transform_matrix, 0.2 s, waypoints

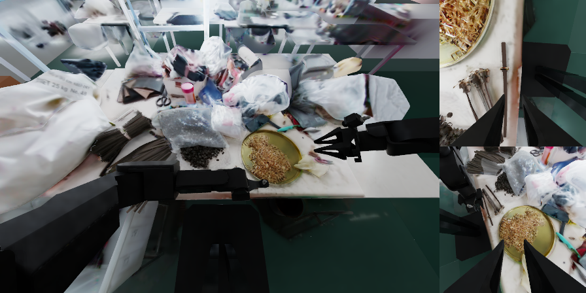R 423 -311 281, 24 66 -71, 94 -35 0, 34. L 313 -71 75, -2 -20 -98, -100 -5 3, 29. Base. Camera 216 24 639, 49 -1 -87, 0 -100 1
right matrix: 0.244 0.938 0.244 0.423 0.670 -0.346 0.657 -0.311 0.701 0.003 -0.713 0.281; gripper: 0.034
left matrix: 0.058 -0.998 -0.020 0.313 -0.979 -0.053 -0.197 -0.071 0.196 0.031 -0.980 0.075; gripper: 0.029
base: 0.000 0.000 0.000

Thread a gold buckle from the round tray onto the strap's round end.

right matrix: 0.244 0.939 0.244 0.423 0.670 -0.345 0.657 -0.311 0.701 0.004 -0.713 0.281
left matrix: 0.043 -0.999 -0.003 0.317 -0.955 -0.041 -0.293 -0.046 0.293 0.015 -0.956 0.110; gripper: 0.030
